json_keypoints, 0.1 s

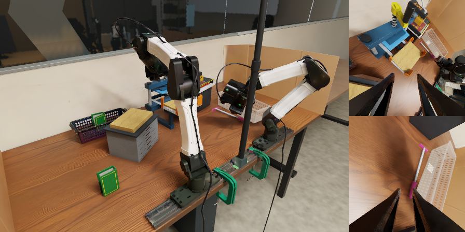R 220 -238 108, 53 -35 -78, 30 -78 55, 24. L 392 100 321, 27 -65 -71, -66 -66 35, 47. Camera -414 679 646, 69 -55 -47, -62 -78 -1
{"right": {"points": [157.0, -195.8, 201.4, 213.4, -220.5, 96.1, 226.7, -254.8, 120.5]}, "left": {"points": [359.5, 178.0, 406.0, 370.1, 78.0, 332.5, 414.1, 122.5, 308.8]}}

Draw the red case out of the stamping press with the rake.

{"right": {"points": [165.8, -219.3, 208.9, 211.6, -232.7, 96.6, 220.2, -272.6, 113.5]}, "left": {"points": [359.4, 177.9, 406.1, 369.9, 77.7, 332.7, 414.3, 122.5, 308.8]}}
